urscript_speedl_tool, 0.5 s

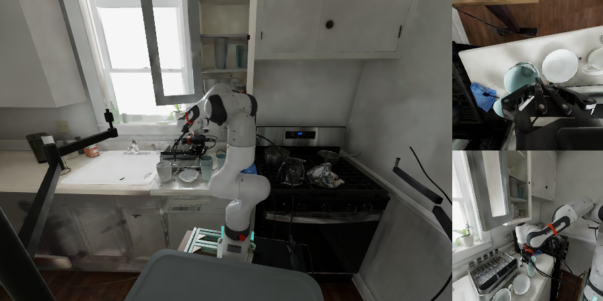R -172 542 1132, 12 99 -4, -98 13 15, 3. Camera 705, 0 39 92, 100 0 0

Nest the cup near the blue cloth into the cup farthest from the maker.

speedl(in_tool([-0.001, 0.001, 0.017, 0.00, 0.00, 0.00]), a=5)
rq_move(254)
